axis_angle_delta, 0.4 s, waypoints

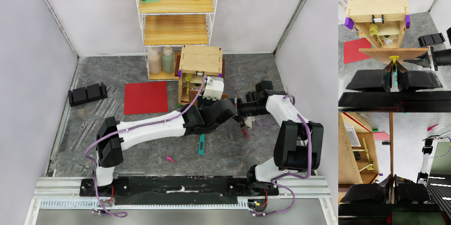R 277 -165 175, 15 86 -49, -98 17 1, 9. L 265 -113 229, 89 -16 -43, -18 -98 0, 8. Camera -189 12 955, 50 2 -87, 0 -100 -3

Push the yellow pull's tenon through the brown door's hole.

right position: -0.1 0.1 0.1; rotation: 0.66 -0.76 -0.01 0.5; gripper: 3.5
left position: 0.1 0.1 0.0; rotation: -0.98 -0.17 0.13 0.5; gripper: 0.0
